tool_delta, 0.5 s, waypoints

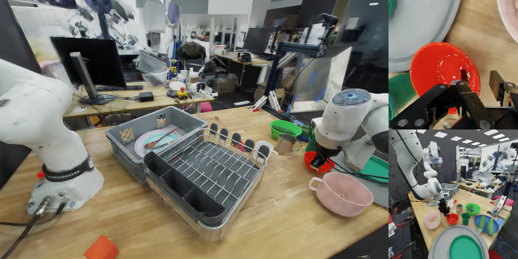R 513 462 448, 30 93 19, -75 36 -56, 33. Camera 520, 1 55 83, 100 -2 0

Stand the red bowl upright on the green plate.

R487503514501496500501
